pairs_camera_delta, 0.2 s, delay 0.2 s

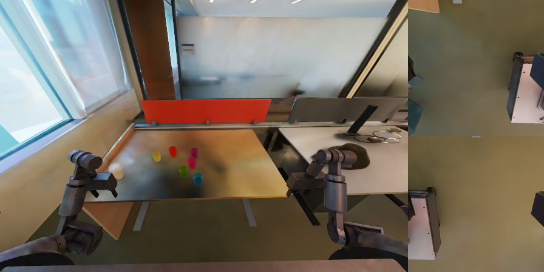R 531 331 751, 2 82 58, 100 -4 3, 96. L -548 330 735, -2 81 58, 100 0 3, 96. Base. Camera 933, 0 -82 -58

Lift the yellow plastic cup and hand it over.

L: position x=+0 y=+0 z=+0 | base forward=+20 left=-2 turn_left=+0.0
